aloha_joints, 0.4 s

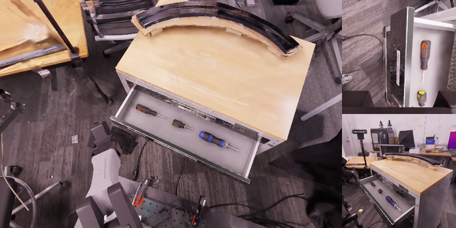R joints 52 104 54 -15 19 -47, 289 224 -84, 51 11 -86, 86 5 51, 30. Camera 168 -5 770, 30 17 -94, 44 -90 -2
[0.899, 1.813, 0.946, -0.267, 0.335, -0.824, 0.40]

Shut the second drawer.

[1.048, 1.984, 0.979, -0.235, 0.503, -0.639, 0.33]
